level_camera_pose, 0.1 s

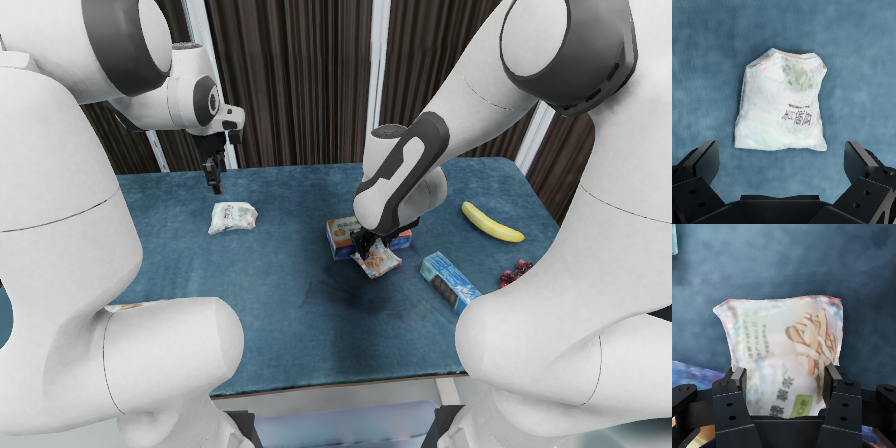R 93 708 625, -1 100 -1, -87 -1 -49, 46. L -293 613 778, 0 100 -1, 10 -1 -99, 85. Camera 749, 0 70 71, 100 0 0
R523677406499600499413499451046 L427653445500600499510499401085

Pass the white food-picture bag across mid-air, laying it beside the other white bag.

R525669406500600500414500449046 L427654445500600500510500401085
